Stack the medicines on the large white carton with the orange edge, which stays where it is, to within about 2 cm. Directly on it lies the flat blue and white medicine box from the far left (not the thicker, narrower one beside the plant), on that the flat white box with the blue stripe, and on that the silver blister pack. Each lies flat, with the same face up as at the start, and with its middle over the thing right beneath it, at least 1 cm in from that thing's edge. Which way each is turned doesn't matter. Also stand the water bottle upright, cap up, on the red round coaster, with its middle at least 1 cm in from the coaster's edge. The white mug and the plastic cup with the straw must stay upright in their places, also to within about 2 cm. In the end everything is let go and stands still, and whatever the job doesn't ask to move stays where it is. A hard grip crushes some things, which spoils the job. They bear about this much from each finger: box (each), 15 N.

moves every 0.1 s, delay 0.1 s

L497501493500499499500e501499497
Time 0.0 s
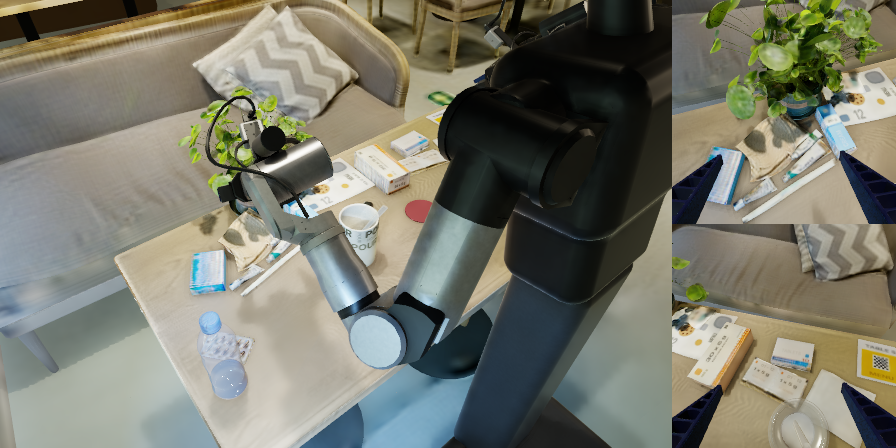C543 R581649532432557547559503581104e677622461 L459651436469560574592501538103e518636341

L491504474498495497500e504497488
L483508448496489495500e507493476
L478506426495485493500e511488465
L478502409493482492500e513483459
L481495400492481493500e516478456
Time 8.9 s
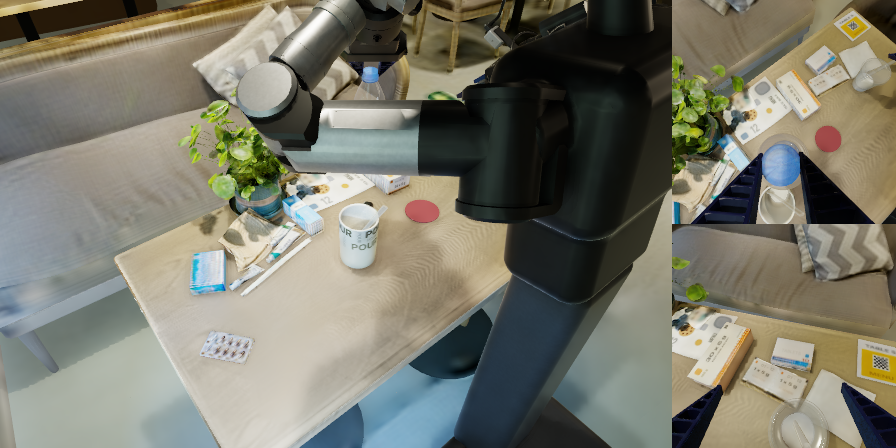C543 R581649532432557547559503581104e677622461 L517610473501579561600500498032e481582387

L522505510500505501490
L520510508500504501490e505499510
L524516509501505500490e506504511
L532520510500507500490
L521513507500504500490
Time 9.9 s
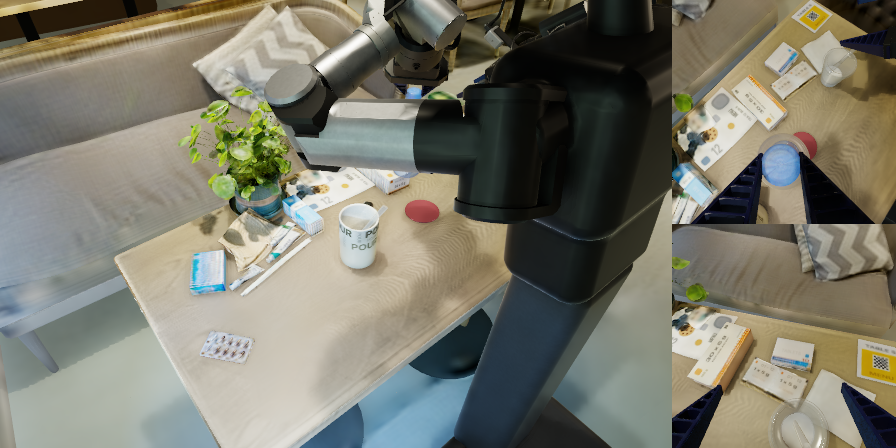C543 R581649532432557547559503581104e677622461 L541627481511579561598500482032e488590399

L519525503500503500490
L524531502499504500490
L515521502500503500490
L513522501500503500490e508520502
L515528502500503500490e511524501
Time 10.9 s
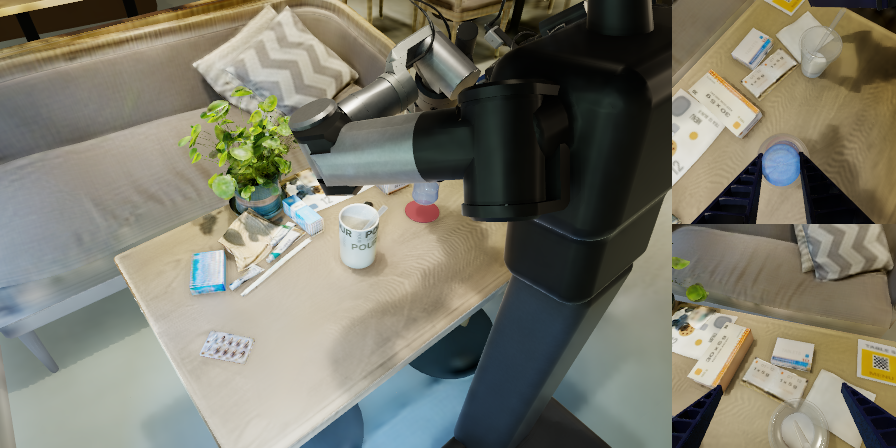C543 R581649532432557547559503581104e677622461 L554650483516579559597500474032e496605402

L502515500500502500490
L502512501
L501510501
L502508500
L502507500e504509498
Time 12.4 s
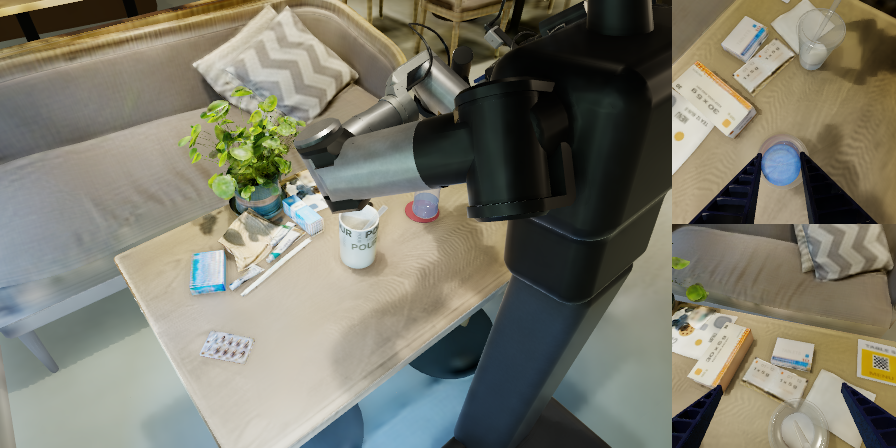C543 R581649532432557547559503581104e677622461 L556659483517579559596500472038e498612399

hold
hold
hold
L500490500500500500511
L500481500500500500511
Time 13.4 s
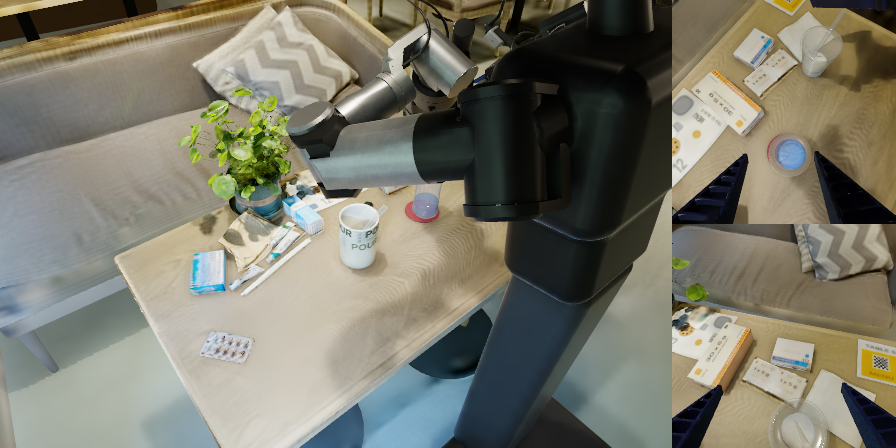C543 R581649532432557547559503581104e677622461 L552646482516579560597500474060e494605400

L465489492501495500500e487500478
L477493493500497499500
L476494493500497500500
L471494491501496500500
L464494490501495500500
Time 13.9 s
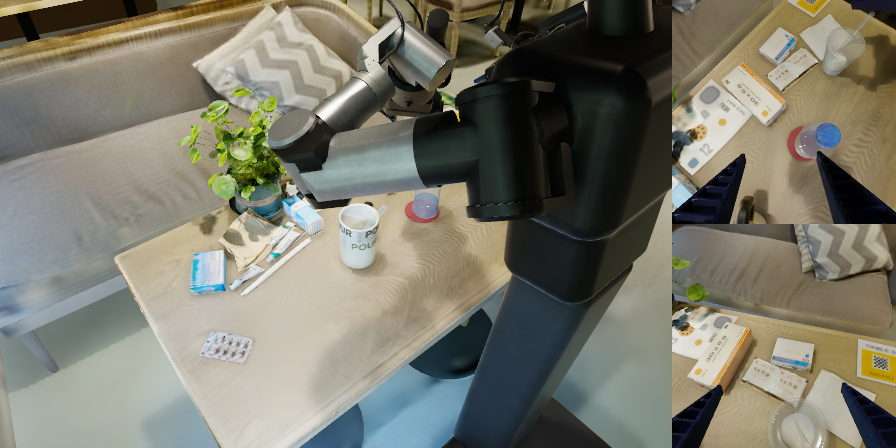C543 R581649532432557547559503581104e677622461 L537641479512578562598500480064e488603391

L477496492501497500500
L477500491501496500508
L472503487501496499508
L464504485500495500505e494504468
L476502490500496500500e498505480
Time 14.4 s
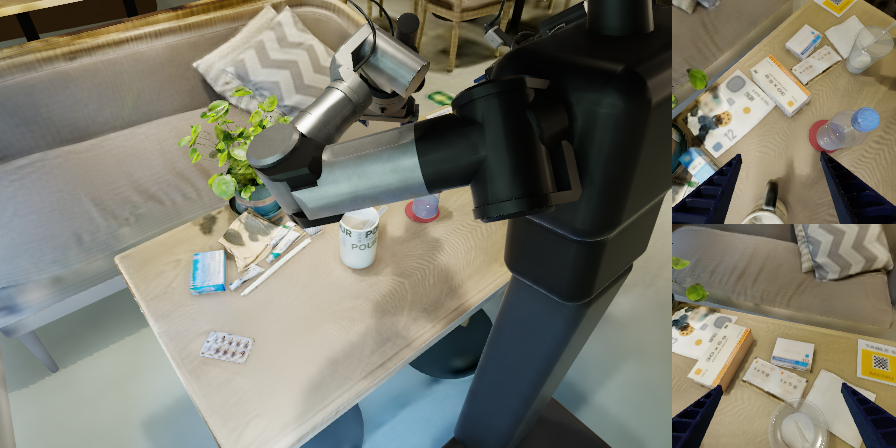C543 R581649532432557547559503581104e677622461 L523641474508577564599500488071e483601378

L478504489500496500500
L472507486501496500500
L466509483500495500500
L478506487500497499500
L478507488500497500508
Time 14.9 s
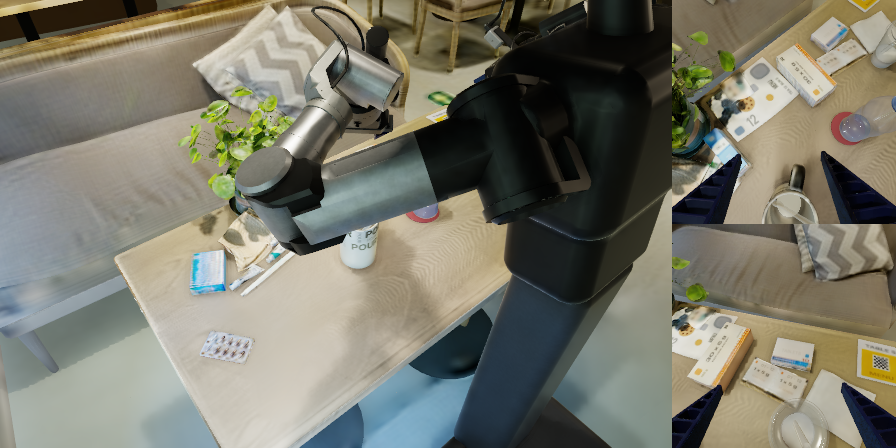C543 R581649532432557547559503581104e677622461 L509643467503576565600500494071e482601365

L472510485501496500508
L467512482500495500500e503501470
L477509487500496500500e503503480
L478509488500496499500
L472511485501496500500
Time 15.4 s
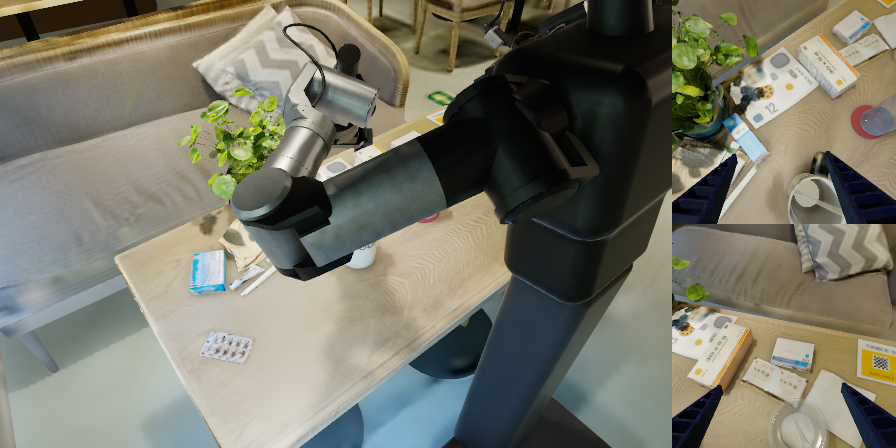C543 R581649532432557547559503581104e677622461 L497647461500575566600500500078e482601353

L466514482500494500500
L477510486500496500500
L478510487500496500507
L474513485500496500507
L468516482500495500505e507502482
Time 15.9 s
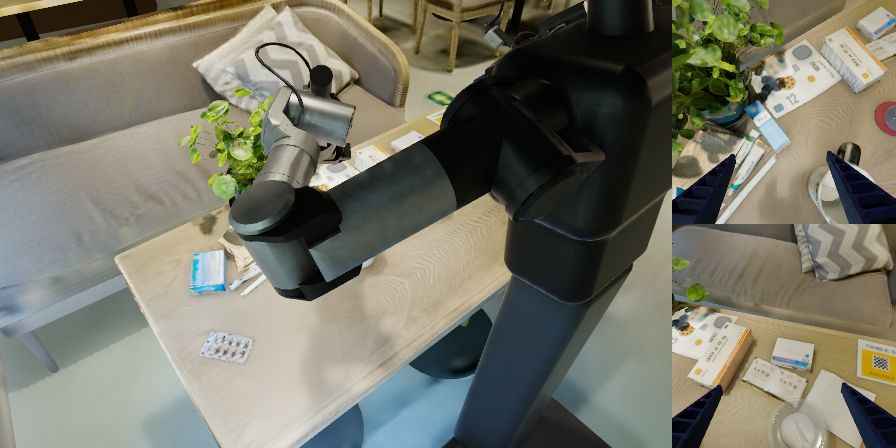C543 R581649532432557547559503581104e677622461 L485652454495574567600500507083e484598344

L477511487500496500500e506504487
R496504504499501499500 L479513487500496499500
R493509507497502498500 L475514486501496500500
R491511509497502498500 L468519482500495500500
R493508506498502498500 L478513487500497500500
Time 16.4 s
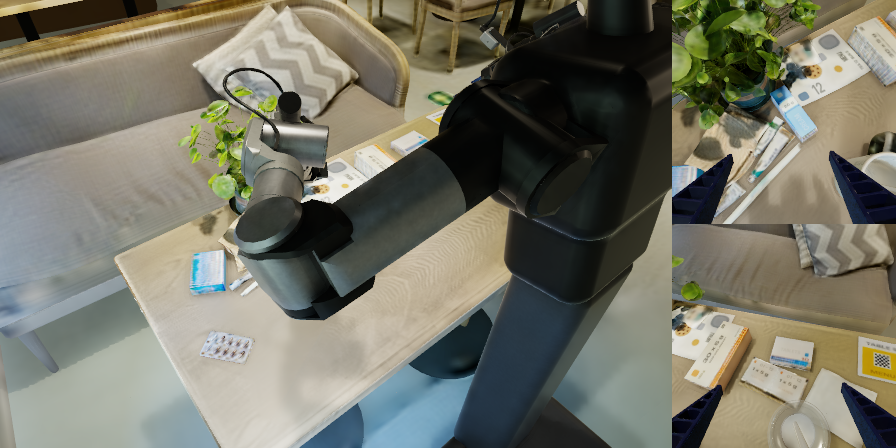C543 R580651534434559547560504580104e674622464 L472659447491573568599500513085e486598337

R490513509496503497500 L478514487500496500507
R485519514494504496500 L475516487500496500507
R482522517494504496500 L470521483500495500500
R487515512496503497500 L479515488500496500500
R488516511496503497500 L480517487499496500500
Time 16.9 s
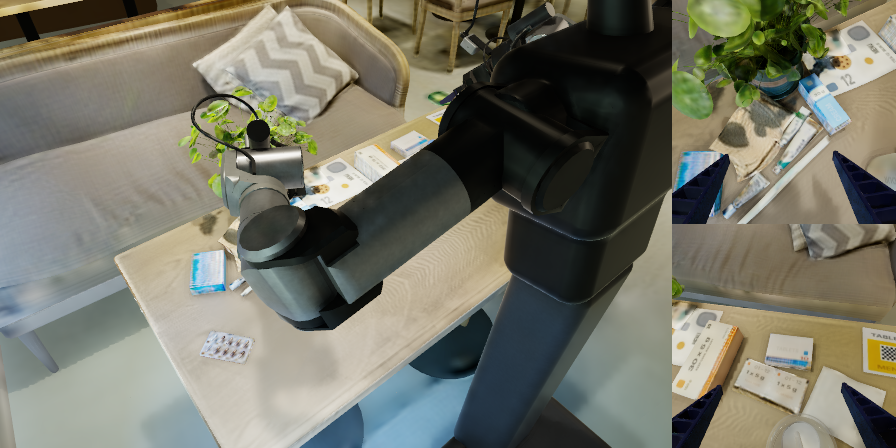C543 R574659540441566545565506576104e664624471 L460666441486572568598500519092e488599334

R486521513495504496500 L477519488500497500500e506512499
R483525515493504496500 L473524483500496499500e507515499
R488517511495502497500 L480516488500496499500
R490518510496502497500 L479516489500496500507
R488523511495503497500 L477520489501496500507
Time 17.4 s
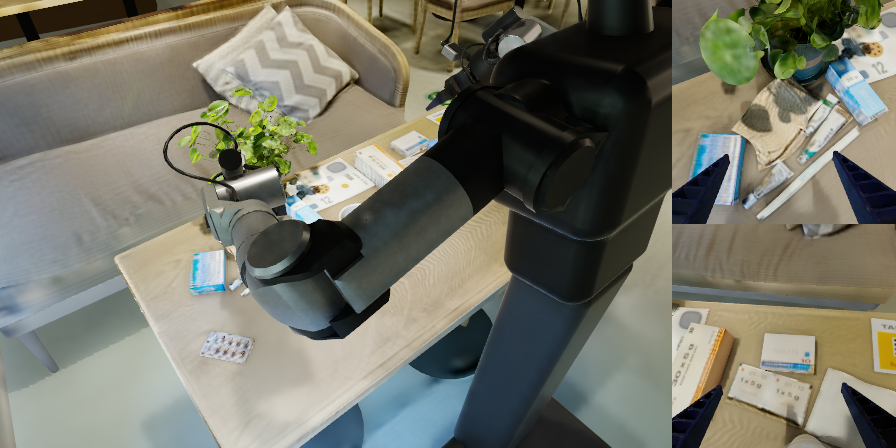C543 R568668546447574543570509571104e652625477 L449675435483572567597500525093e490604334

R485527513495504497500 L473525485500495500500
R490518510497503498500 L481517490500497500500
R491520508497502498500 L482517491500497500500
R490525510496502498500 L478521490501497500500
R489528509495502498500 L476526487500496500500
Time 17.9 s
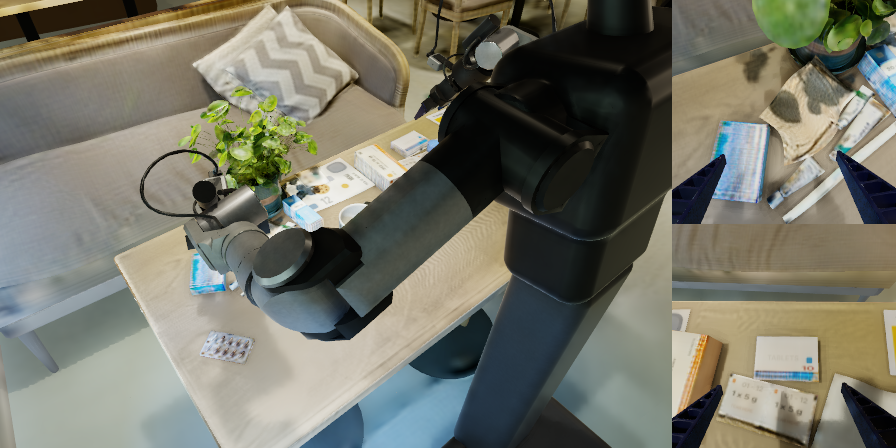C543 R562680551452578540573511567104e641624481 L439684430479571567596501529098e491609336

R493520507497502498500 L481518490500496500500
R494517505498502498500 L485514493501497500506
R495517505498501499500 L486514494501498500506
R496516504 L487513494
R497513503498501499500 L489510496500498499500
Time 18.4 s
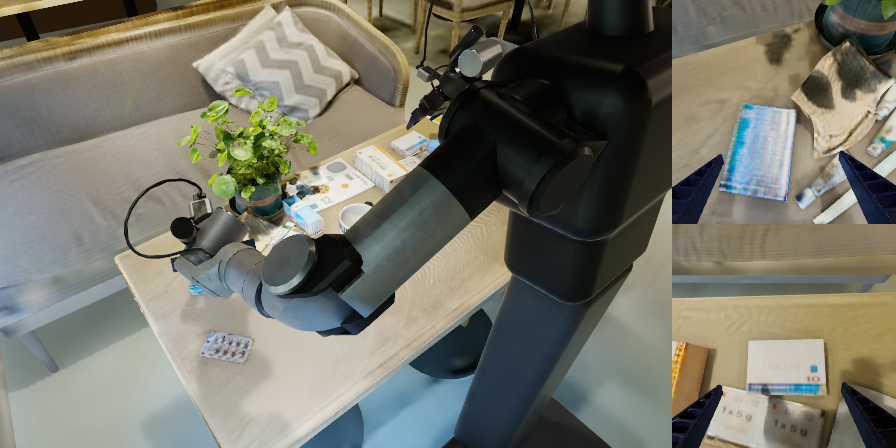C543 R559690555456581537576512564104e632623482 L431693426476571566594501533102e493615341

R496510501 L491508496
R496507502 L493506497500498500500
R498507501 L494505498
R498506501499500500500 L495504499
R498505500 L496504498
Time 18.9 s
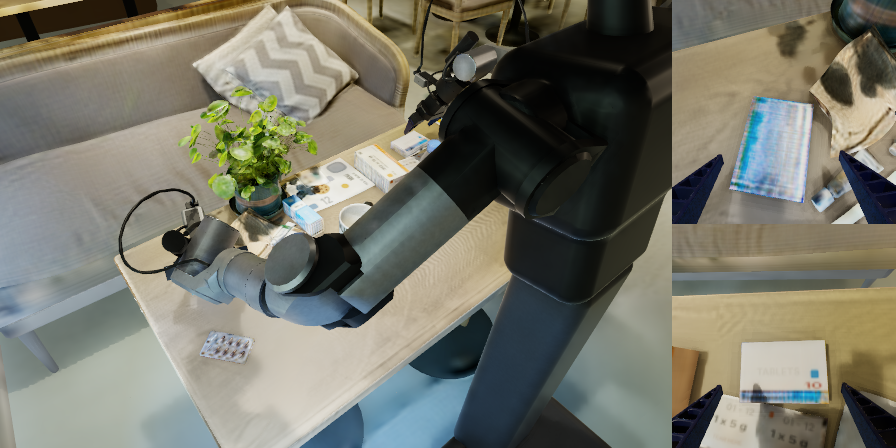C543 R558694556457583536576512564104e628622483 L427697425475571566593501536103e493617345

R498504501499501500500 L496504498
R497505501 L496504498501499500500
R497503501 L497502499
R499502499 L498501499
hold
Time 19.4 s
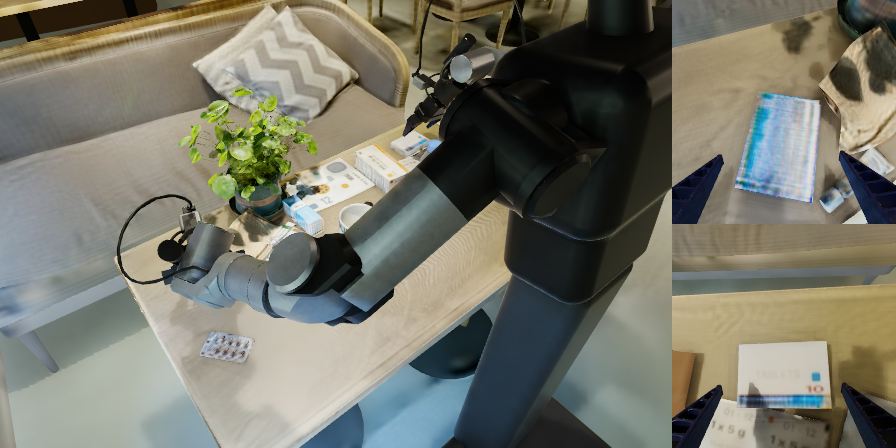C543 R557696557457583536577513563104e625622483 L425699424474571566593500536103e494618347

hold
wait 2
R498502500 L500501501
R498503501 L500502502
R498504502 L499502502
R498505502 L499503501
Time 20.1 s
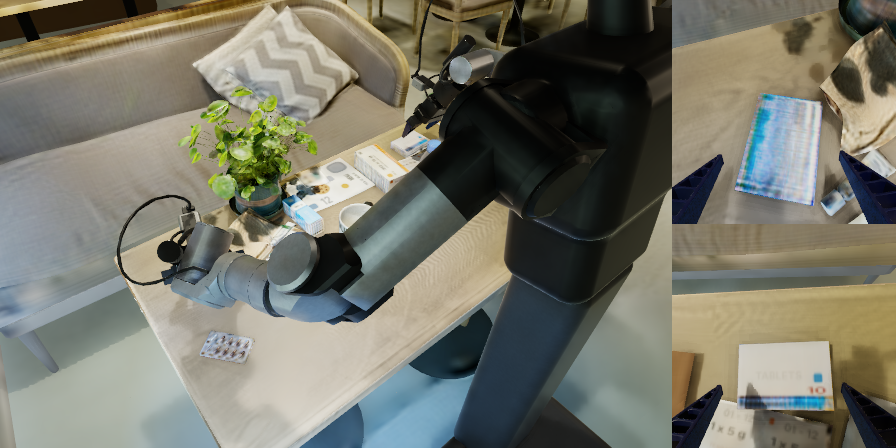C543 R557697557457583536577513563104e624621483 L425699424474570566593500536103e494619348

R498505502 L499503501
R499503501 L499502501
R498503502 L499501502
R498505502 L499502502500499500500
R498506501 L499503502
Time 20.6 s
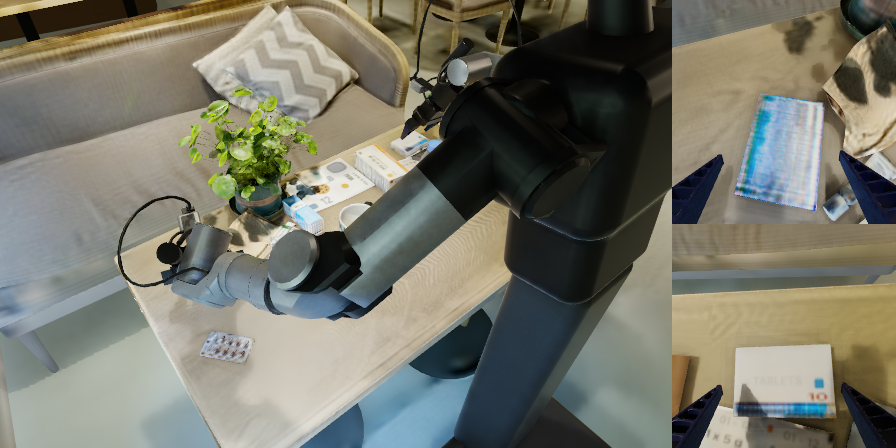C543 R556700557457583536577513563104e622621483 L425700425474570566593500537103e493619350

R499503501 L499503500
R499503501 L500503500
R499504501 L500504501
R500506500 L500504501
R500503501 L500503500
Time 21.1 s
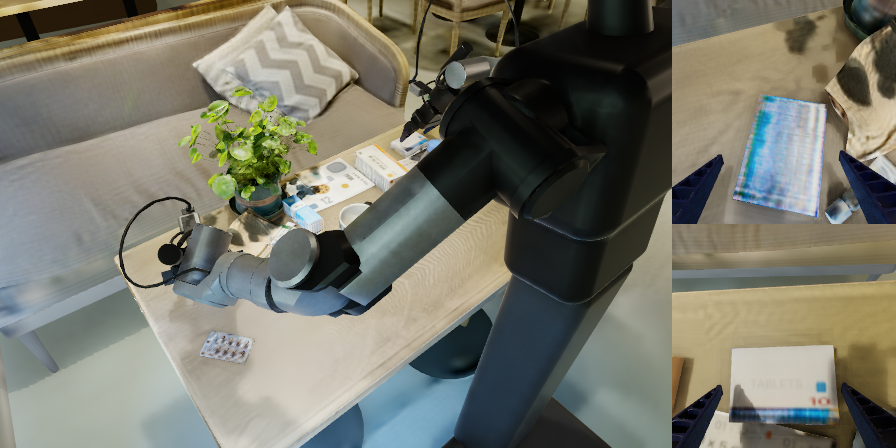C543 R556702558457583536577513563104e620620483 L424701425473570566593500537103e494620351

R500503501 L499502500
R499504501 L499503501
R499506500 L499503501
R500503500 L500502501
R498501499500501499500 L500503500
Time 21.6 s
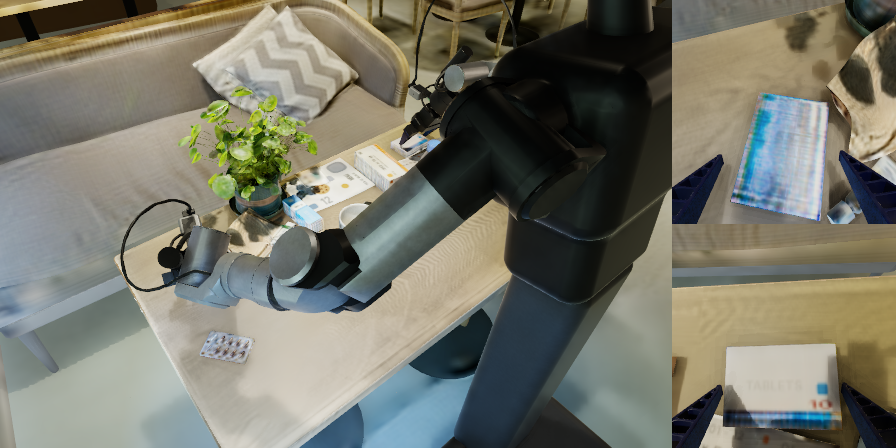C543 R556705558457583536577512563104e618619483 L424703426473570566593500537103e494621353

R497501499 L500505500
R496502498502500497500 L500505500
R498502499504500496500 L500505501
R496501498504499496500 L499505500
R498503498503499496500 L500506500
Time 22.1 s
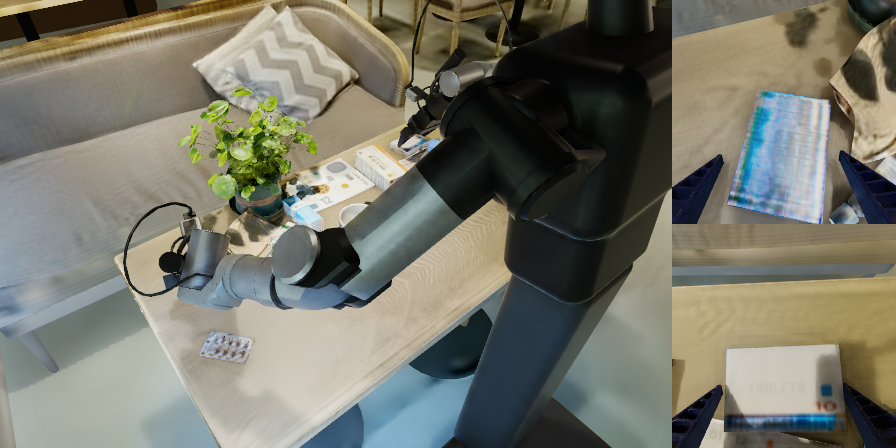C543 R554706557461583539578507563104e616620482 L424705426473570566593500537103e494622355

R498504498502500497500 L499505500
R498504499502500497500 L500504500
R499504500 L499503500
R499504501 L500504499
R500504501501500499500 L500506500
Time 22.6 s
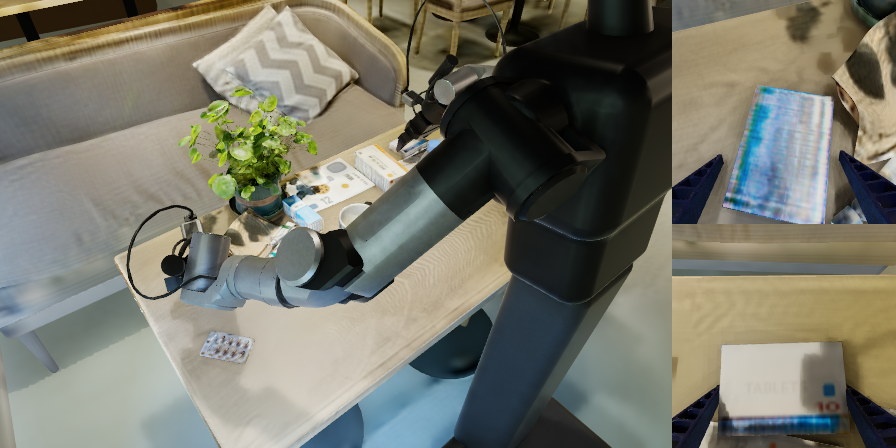C543 R554708556465584541578502563104e614620481 L424707426473571565593501538103e495623357

R500502500501500499495 L499504499500501499495
R500500500501500499495 L499502499501501499495
R500499501500500500494 L498500500501501500494
R501500500500500500495 L499501499501501500494
R501500501500501500495 L499501499501501500494
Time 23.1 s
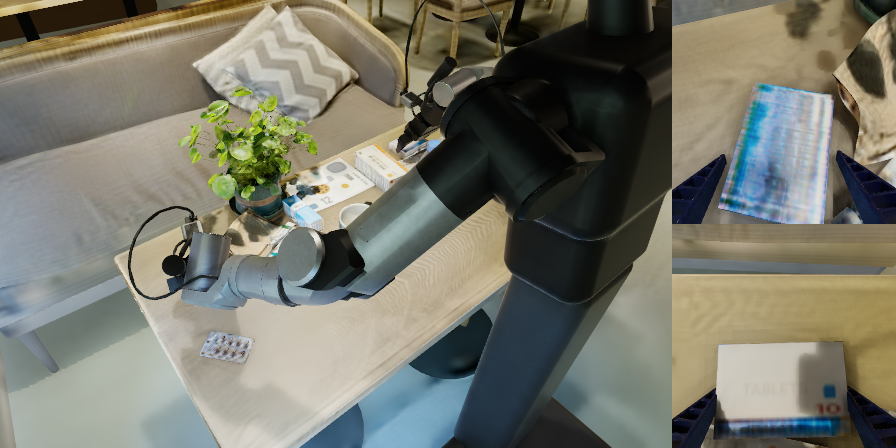C543 R553709556465584542577500563102e613620481 L424708426473571565592500538096e495624358

R501500501500500499507 L499501499501501500494
L499501499501501500494
L499501500501501500494
L499501500501501500494
L500501500501501500494
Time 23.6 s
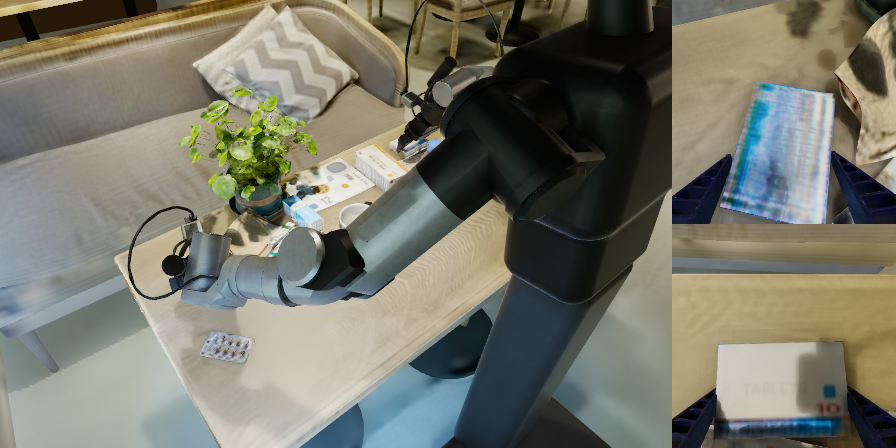C543 R554709556466584542578500563102e613620481 L424708426473572564592501538086e495624358

L500501500501501500494
L500501500501501500494
L500501500501501500494
L500501500501501500495
L500501500501501500495
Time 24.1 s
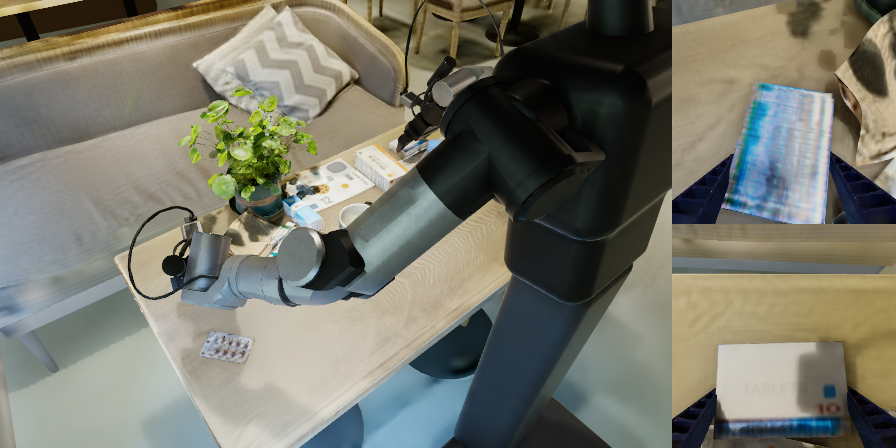C543 R554709556466584542578500563102e613620481 L424708426473571564592501538081e495624358

R500497500 L499499499501501500507
R500495500 L499497498
R501493501 L499496497
R503496501 L498497496
R502497502 L498496496
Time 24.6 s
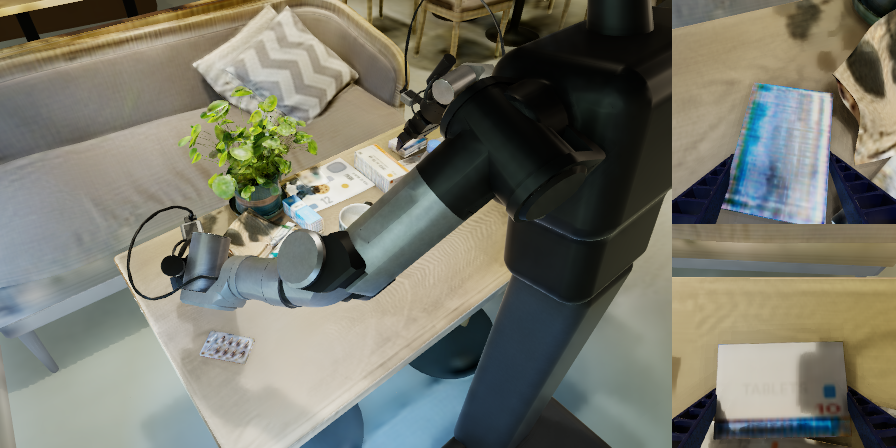C543 R553707556466584542577500563102e614620481 L424707425473571565593500538080e495624357

R502497502 L497495496
R502495502 L497495495
R502494501 L497495495
R502495501 L498495495
R502496501 L498493496
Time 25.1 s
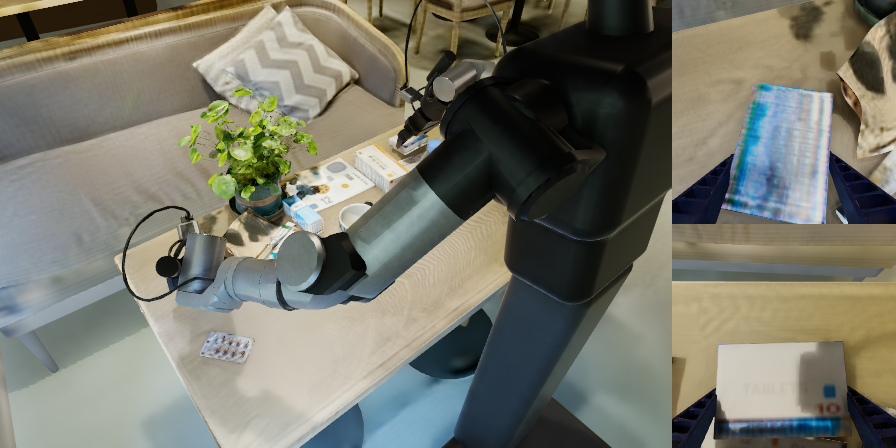C543 R553705556466584542577500563102e616621481 L423705424473571565593500537080e495623356

R502495502 L498493497
R503495502 L498494497
R502497502 L499496497
R502498501 L499496497
R502496501 L499495498
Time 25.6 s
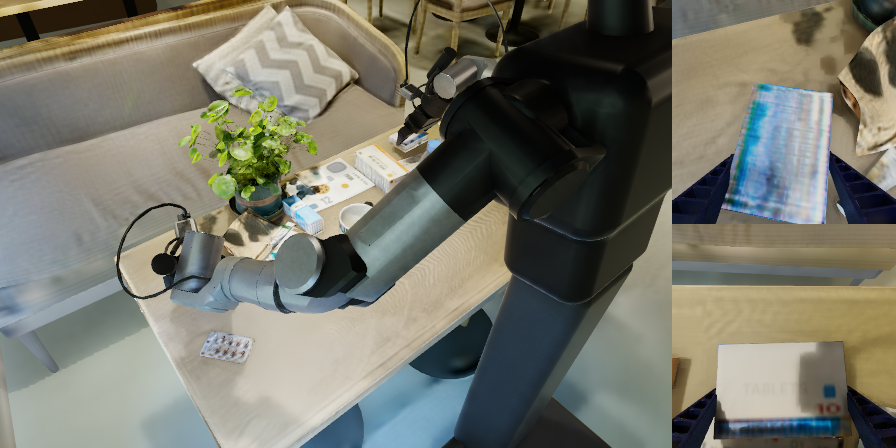C543 R553703556466584542577500563102e617621482 L422703423473571565593500537080e495622353

R502495502 L499493498
R502496502 L500494497
R502498501 L500497498
R503499501
R503500502
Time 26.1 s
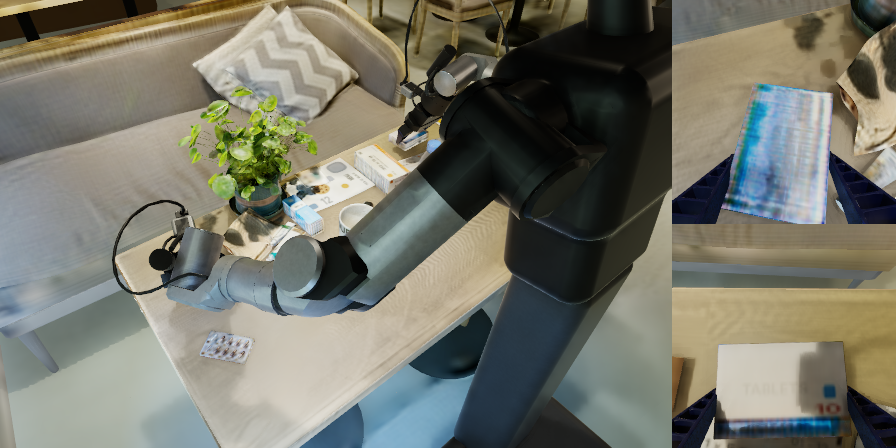C543 R553701556466584542577500564102e618621482 L422700422473571566593500537080e495621351

R503500502
R502500502
R501499502
R501500502
hold
hold
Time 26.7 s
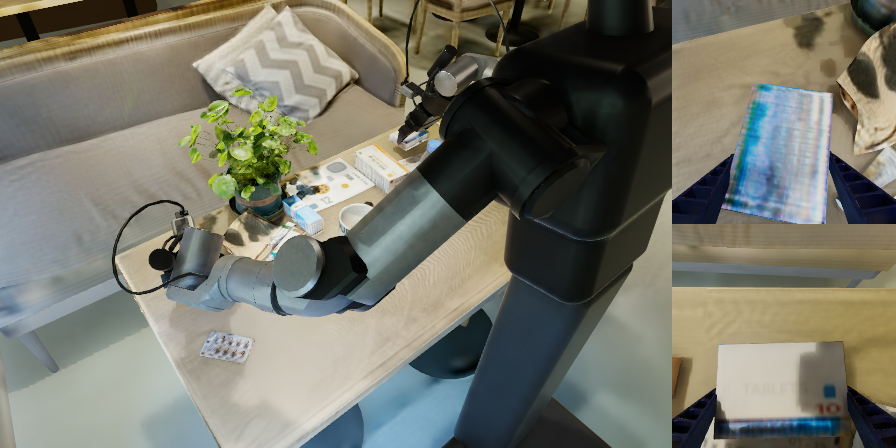C543 R554701556466584542577500563102e618621482 L422700422473571565593500537080e495621351

hold
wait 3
R500489500 L508490497500503500500
R500479499 L517480494500506500500
R500460499 L527467489500510500500
R501448498 L535458488500513500500
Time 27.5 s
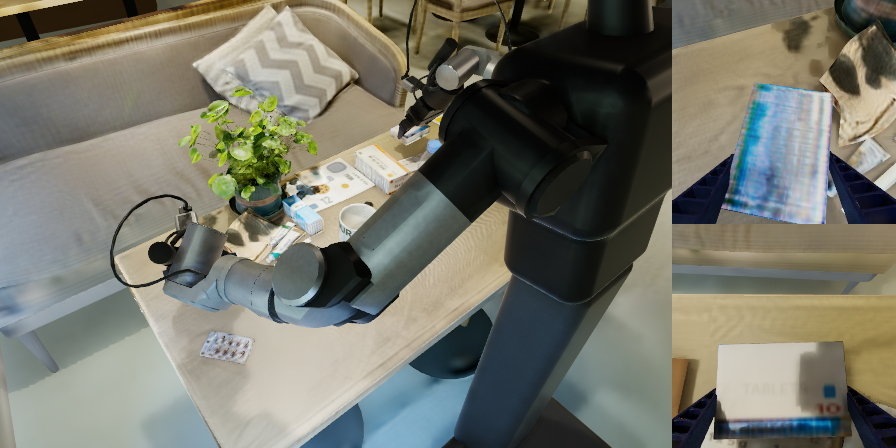C543 R554695556466584542578500563102e620621483 L427695420478571567595500532080e495619344

R498463500 L531461490501512501500
R497488499 L527469494501509501500
R499502497 L525473495500508500500
R499502498 L517480497500506500500
R499502498 L517481498500505500500e505495489
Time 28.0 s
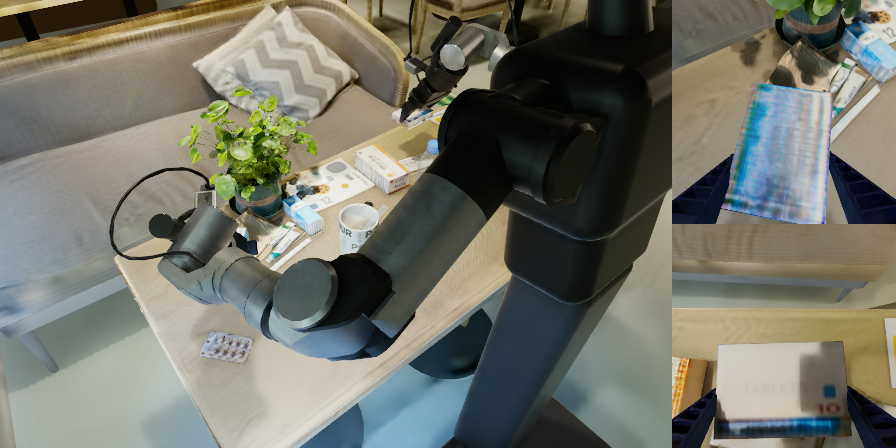C543 R554683557466584543578499563102e624619485 L441678416489571570599500515080e497610328

R499501498 L522477499500507500500e506494487
L524472501501508501500
L517480500501505500500
L518482502500505500500
L523478504500506500500
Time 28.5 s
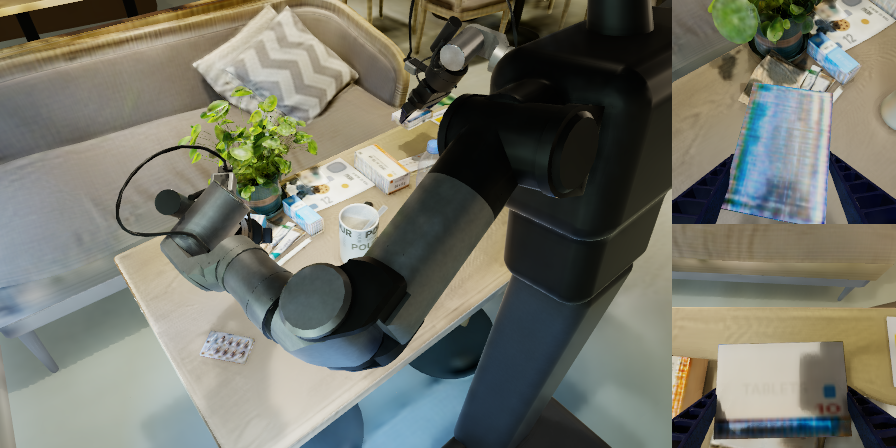C543 R554684556466584542578500563102e624619485 L451668416497571570600500504080e499606322

L527473507501507500500
L518482504501505500500
L518484508500505501500
L523482512500505500500
L528479516501507500500e498497501
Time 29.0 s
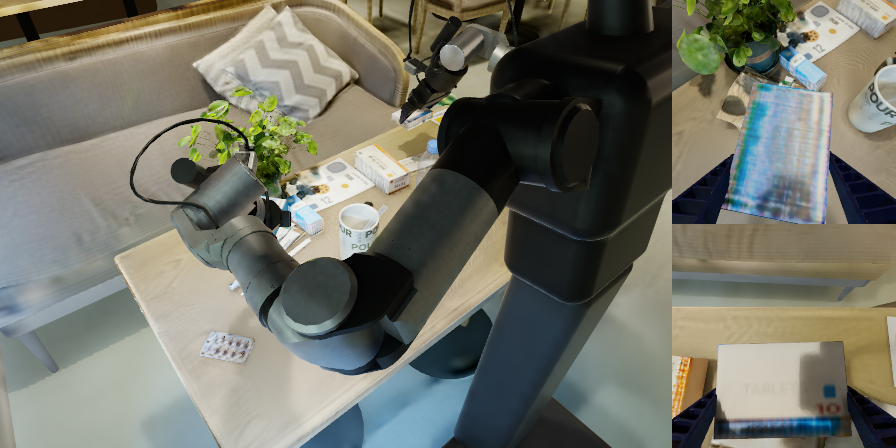C543 R554684556466584542578500563102e624619485 L462658419504571570600500495080e499601320

L519486510500505500500e499500501
L517487515501503501500
L520487521501503501500
L526486526501505501500
L517490518500504501500
